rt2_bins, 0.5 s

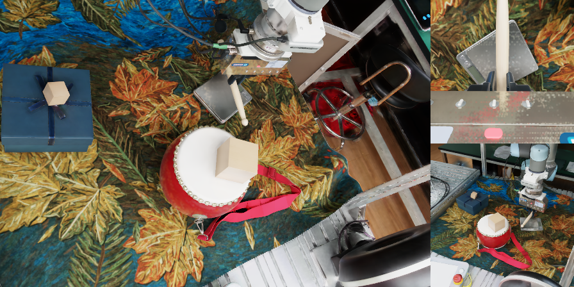R 464 156 82, 0 0 -100, -15 -99 0, 15. Camera 800 -370 761, -25 51 -83, 38 84 40

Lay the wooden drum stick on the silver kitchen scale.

0 128 128 108 128 128 128 255
